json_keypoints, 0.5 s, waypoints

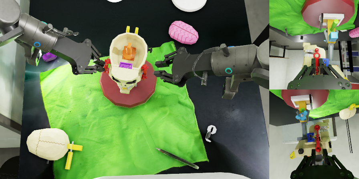R 371 -45 210, 15 82 -56, -97 22 6, 17. L 398 95 168, -19 -74 -65, 98 -22 -4, 8. Camera 105 19 891, 30 -1 -95, -3 -100 0
{"right": {"points": [353.4, -143.1, 277.2, 389.4, -49.1, 209.3, 353.6, -41.1, 211.3]}, "left": {"points": [421.3, 182.9, 246.0, 412.0, 91.6, 167.4, 384.9, 97.6, 168.6]}}

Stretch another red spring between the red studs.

{"right": {"points": [353.5, -142.7, 277.3, 389.5, -48.8, 209.3, 353.7, -40.8, 211.3]}, "left": {"points": [421.6, 183.3, 239.9, 408.7, 94.0, 160.2, 389.2, 98.3, 161.1]}}
